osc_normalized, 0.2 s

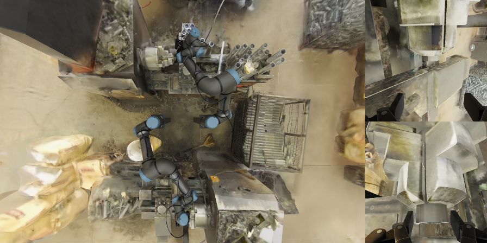R 638 71 1042, -20 56 -80, 97 -1 -25, 58. L -935 60 1122, -65 20 -73, -74 3 67, 87. Camera 51 10 2105, -4 -1 -100, 0 -100 1

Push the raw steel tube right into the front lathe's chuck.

[0.002, -0.046, 0.049, 0.000, 0.005, 0.000, -0.39, 0.000, 0.000, 0.000, 0.000, 0.000, 0.000, -0.99]
